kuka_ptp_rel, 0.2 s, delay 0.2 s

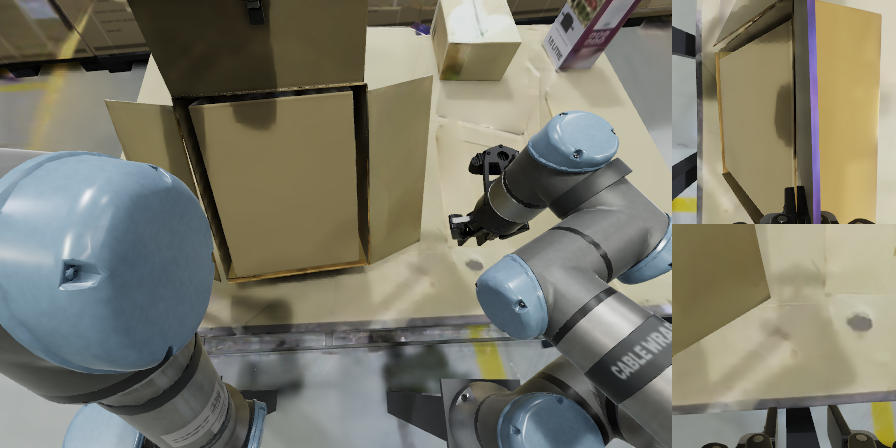R joints -59 -65 -135 -68 89 31, 326 -270 304, 4 0 -100, 0 -100 0, 36. L joints -95 -110 -47 -119 89 -102, 560 119 592, -11 -1 -99, 99 12 -11, 5. Camera 64 -4 900, 44 0 -90, 1 -100 1

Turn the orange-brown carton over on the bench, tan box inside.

R: PTP_REL {A1 -2.42, A2 -0.96, A3 0.71, A4 0.03, A5 0.17, A6 -2.22}
R: GRIP(36.4)
L: PTP_REL {A1 -0.10, A2 0.81, A3 -0.86, A4 1.20, A5 0.22, A6 -0.13}
L: GRIP(0.0)
